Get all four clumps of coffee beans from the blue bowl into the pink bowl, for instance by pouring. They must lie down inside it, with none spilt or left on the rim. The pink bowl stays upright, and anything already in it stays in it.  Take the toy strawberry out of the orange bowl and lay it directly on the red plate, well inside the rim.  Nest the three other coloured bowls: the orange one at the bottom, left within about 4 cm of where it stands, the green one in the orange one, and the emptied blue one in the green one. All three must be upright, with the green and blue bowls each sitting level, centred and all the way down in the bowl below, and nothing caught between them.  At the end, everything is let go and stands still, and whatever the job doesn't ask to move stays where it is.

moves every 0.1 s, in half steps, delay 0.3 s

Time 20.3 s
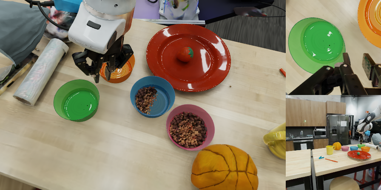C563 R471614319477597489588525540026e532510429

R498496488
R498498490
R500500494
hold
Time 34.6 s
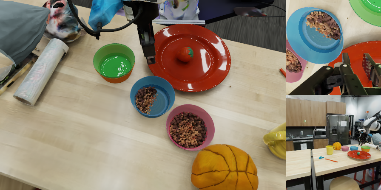C563 R504613333518595476489527596026e521511458

R487504483
R486504484
R486504484
R489504487
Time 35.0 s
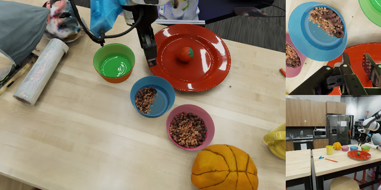C563 R504613332520595477484527595026e521511455

R492504490
R496502495
hold
hold
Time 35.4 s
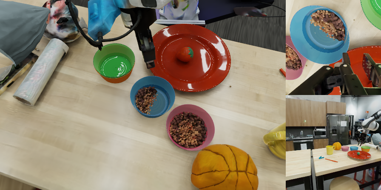C563 R503613330519596478483526595026e521511453

hold
hold
hold
R505500502497506499500
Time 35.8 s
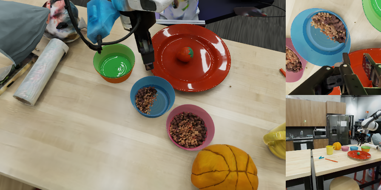C563 R502614330518596478483525595026e521510452

R509502501497512499500
R514504497497524499500
R518508496497534499500
R521516494496540501500
R521526494496542501500
R512542493497532503500
R504554492497522503500
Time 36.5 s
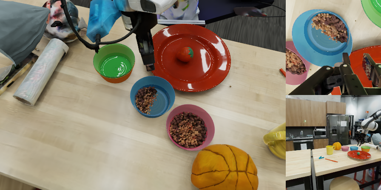C563 R504614329517596477495525597026e522510451

R497558493499514503500
R496556491499510503500
R495546491499506503500
R496536491
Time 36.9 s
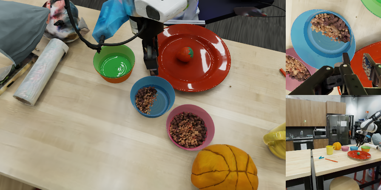C563 R506619327515596474506525597026e523510449

R497524493
R498514494
R499508496
R499506496
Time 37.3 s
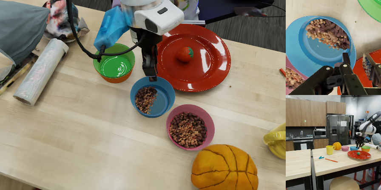C563 R506624327514596475508524597026e525509445

R499506496495502504474
R499506496495502504474
R502506499497500503477
R503506501498500501487
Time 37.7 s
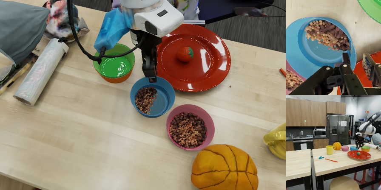C563 R506624326514596475508524597023e525509444

R503504501
R503504503
R501504504
R501504504
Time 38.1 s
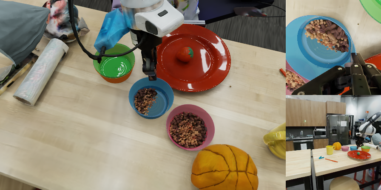C563 R505625326513595473508526596002e525509444

R501502504
R501502504
R501502504
R502482506
R500462506
R498428507
R495396508
R492382507
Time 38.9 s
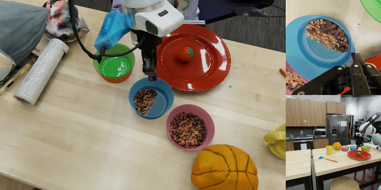C563 R506624326512595473508526596002e525509445

R488384507
R488414507
R488444507
R488468507503504503498
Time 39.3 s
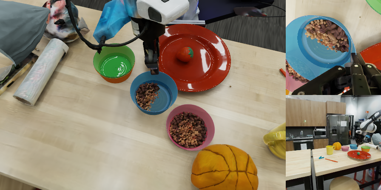C563 R506613326514595473506527596002e524510451

R488478507505504502498
R489480504505504502498
R488480502
R492484501
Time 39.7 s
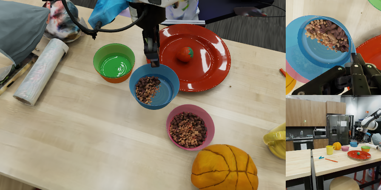C563 R506609326514595472507527596002e523510455

R496492500
R498498501
R501500502
hold
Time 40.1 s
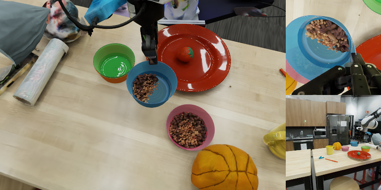C563 R505606327513596473508526596002e523510455

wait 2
R516500479500498506498
R530500459501494515498
R544502434500492522498
R549504415502490527498
R549510403500490530498
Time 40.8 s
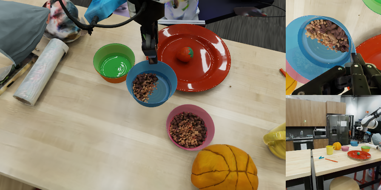C563 R506606326511596474507526596002e524510454

R549512396502488533498
R546512393502486540498
R534510408502490533498
R518506429501488536498
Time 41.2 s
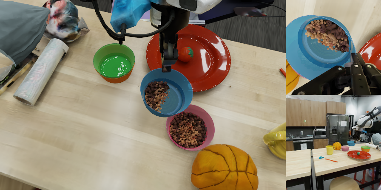C563 R514605317500597475498525597002e528509447

R501502451500486540498
R490496467502482546498
R490494478502482546498
R490494485505482547498
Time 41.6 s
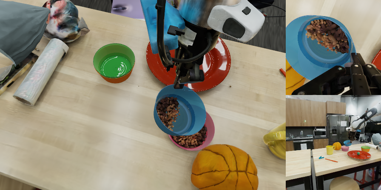C563 R518605307482595476486522597002e533509438

R489494487507484548498
R489496487509484548498
R490496485509486548498
R490498485512486549498
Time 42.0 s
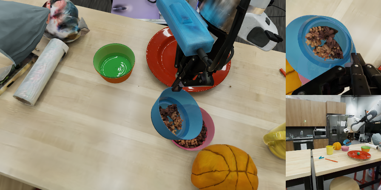C563 R516603306461589475472515595002e535509435

R490500485512486549498
R492504484512488549498
R494506483512488549498
R496512484510492550498
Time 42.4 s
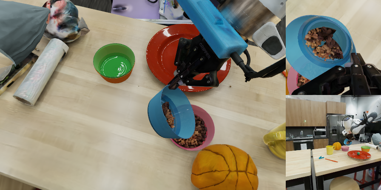C563 R514601306443579475464503593002e537509434

R501516485508494550498
R507520485507496547498
R513520484505496543498
R516518486504496535498
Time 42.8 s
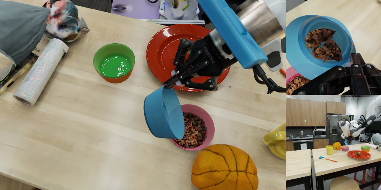C563 R510599306424560476461487591002e541510429

R519516487502498529498
R519514489501498525498
R522514490500498523498
R524514491500498523498
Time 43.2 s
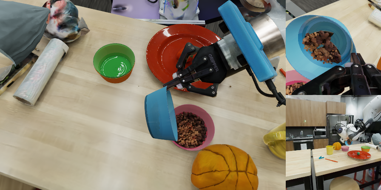C563 R511600305414544475463478590002e545511423

R525516493500500523498
R526516495500500523498
R527516492502500523498
R527516492503500525498
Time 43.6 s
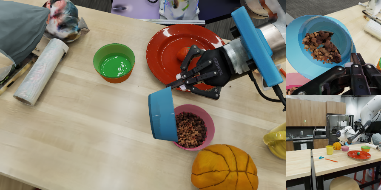C563 R513600305409533475466475591002e547512419

R525516493503498525498
R525518493501498525498
R526518495500498523498
R526518495500500523498
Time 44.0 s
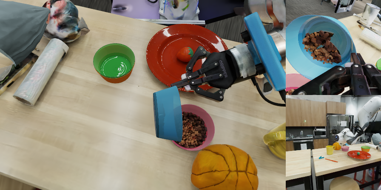C563 R515599305406522475469472591002e551514415

R526518495501500525498
R525516493501500525498
R523518493503500525498
R519518495502500516498
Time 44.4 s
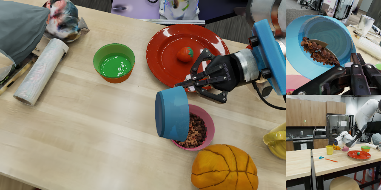C563 R517599305404511475473470591002e554517411

R515518494502500510498
R511516496502500506498
R509514496
R509514496
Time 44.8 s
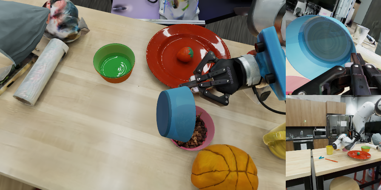C563 R519600305403502475476468592002e557519408

R509516496
R507514497
R504512499
R500506500
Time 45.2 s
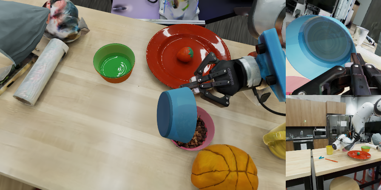C563 R520600305403501475476468592002e558520407

hold
hold
hold
hold
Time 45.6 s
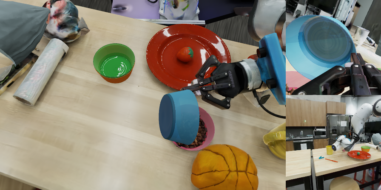C563 R520602304403500475476466591002e559521406

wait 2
R500498506497504493498
R498494507493508486498
R494490513485514476498
R489486517479518467498
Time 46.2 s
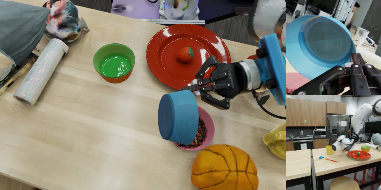C563 R520602304403500475477467591002e559520406

R482490522475520460498
R479496525472520455498
R473504529470520454498
R470510533470522454498
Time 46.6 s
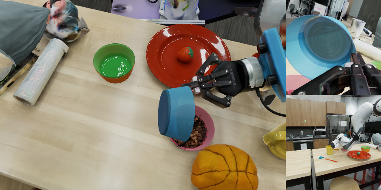C563 R520600307402509483482477596002e558519407

R467514538470522454498
R467516542470522454498
R465514549471520455498
R463512555469520456498
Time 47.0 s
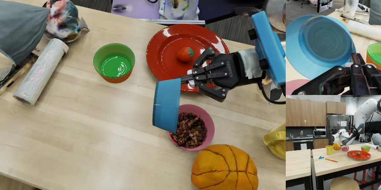C563 R516601311404528493491494599002e553516412

R461510562469520456498
R461508566468520454498
R460506570468520454498
R460506570468520454498
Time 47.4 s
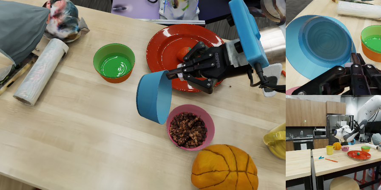C563 R512602315410544499502507600002e548513418

R463506572466520455498
R465506571466520455498
R466508570466520455498
R468508569466520455498
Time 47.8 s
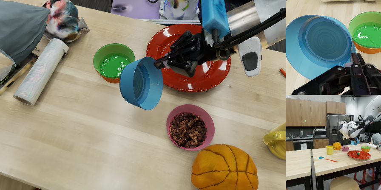C563 R504602324423563502519520596002e540509431

R470508569466520455498
R473506566467522457498
R476506562465522458498
R479506557465522458498
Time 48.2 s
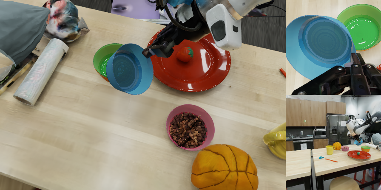C563 R498603332438578501536528589002e533508444

R490506542474514469498
R493504539474514469498
R497504533474512471498
R497504527478512474498
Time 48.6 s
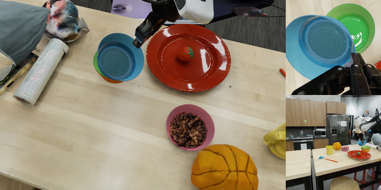C563 R493603340454589496552531580002e528510457

R495504526476512475498
R496502523476512475498
R495502521475512473498
R495502521474516469498
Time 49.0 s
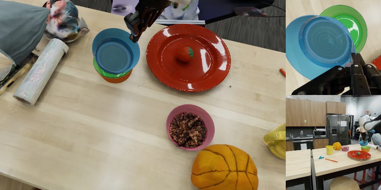C563 R492604344465593491562530572002e525512465

R497500520470518466498
R498500518471516468498
R499498515473514474498
R504498511480506482498
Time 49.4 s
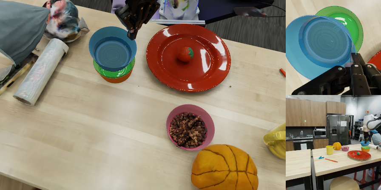C563 R490604346476596485571528565002e523514471

R505496507486502490498
R506496504490498495498
R504498500493498498498
R503498501494498500498
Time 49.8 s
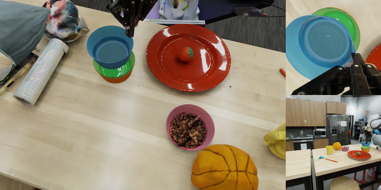C563 R489605348487597477580524556002e520517477

R502500499494498500498
hold
hold
R501498504
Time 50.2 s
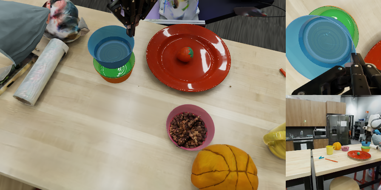C563 R490604347488596476580524555002e520518479

R501496502
hold
hold
hold
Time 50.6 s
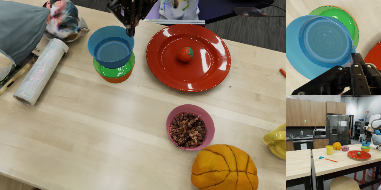C563 R490604348488596474580525555002e521518480

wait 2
R498516501
R496532501
R494548500503500501498
R491560499
R489564500505500502498
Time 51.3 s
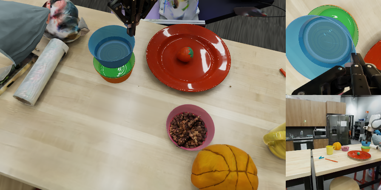C563 R490605348489596474579525556002e521518480

R485562499506498504498
R484552497504498505498
R484544497
R486532497
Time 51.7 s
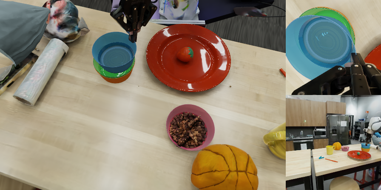C563 R491613349490596475580523556002e521517477

R489526498
R489518498
R489512498
R489508500
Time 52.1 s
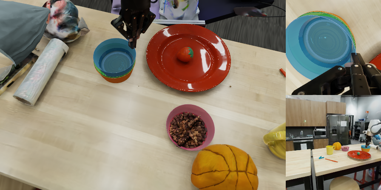C563 R490618348489596476579523556002e522515473

R491506499
R491506499499500503524
R493504498501500502524
R497504497501500502522
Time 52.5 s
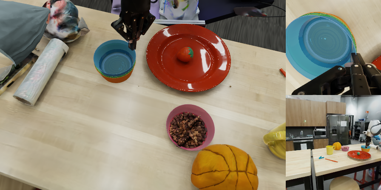C563 R490619349489596476579524556002e522515472

R499502498500500500512
R502500495
R503500497
R503500497
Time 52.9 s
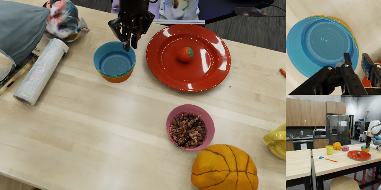C563 R489619349488596476579525557026e522515472

R503498497
hold
hold
hold
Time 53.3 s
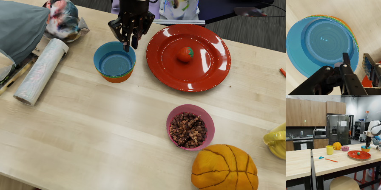C563 R489620349488596476578524557026e521515472

hold
R501472504
R504444509503502501500
R509402512508504505540
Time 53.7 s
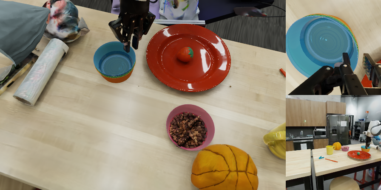C563 R489620348488596475579524557026e521515472

R512368515514504510540
R512364508517506511540
R510376505519506512540
R508422504515506507539
